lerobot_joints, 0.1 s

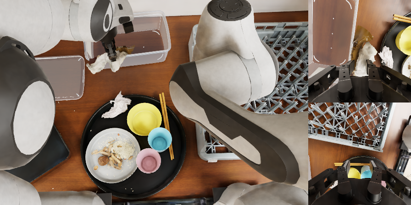R joints 12 -34 13 -162 9 124 52, 288 -116 237, -7 -3 -100, -98 -18 7, 46. L joints -1 7 -10 -134 -2 138 21, 492 144 161, -5 -3 -100, -97 -25 6, 24. Camera 24 28 889, 37 -2 -93, -5 -100 0
{"right_j1.pos": 12.1, "right_j2.pos": -33.8, "right_j3.pos": 13.1, "right_j4.pos": -161.7, "right_j5.pos": 8.7, "right_j6.pos": 124.2, "right_j7.pos": 52.1, "right_grip.pos": 54, "left_j1.pos": -1.3, "left_j2.pos": 7.2, "left_j3.pos": -9.6, "left_j4.pos": -134.0, "left_j5.pos": -1.7, "left_j6.pos": 138.5, "left_j7.pos": 20.8, "left_grip.pos": 28}

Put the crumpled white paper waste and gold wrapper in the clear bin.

{"right_j1.pos": 16.4, "right_j2.pos": -25.8, "right_j3.pos": 18.4, "right_j4.pos": -161.2, "right_j5.pos": 11.6, "right_j6.pos": 130.9, "right_j7.pos": 55.6, "right_grip.pos": 37, "left_j1.pos": -1.6, "left_j2.pos": 15.3, "left_j3.pos": -9.3, "left_j4.pos": -122.4, "left_j5.pos": 2.0, "left_j6.pos": 136.1, "left_j7.pos": 23.2, "left_grip.pos": 0}
